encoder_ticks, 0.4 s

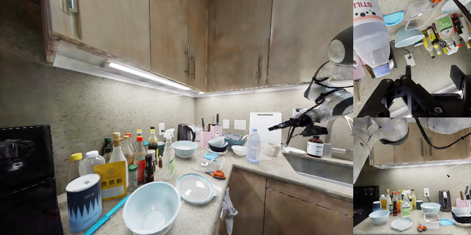R joints -19 22 -48 -111 72 78 -114, 445 -335 275, 63 68 -38, -59 74 34, 65. Camera 176 480 391, 89 -46 -7, -46 -89 0
1827,2293,1504,779,2862,2939,755,65

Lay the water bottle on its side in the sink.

1746,2386,1568,793,3093,2944,535,65
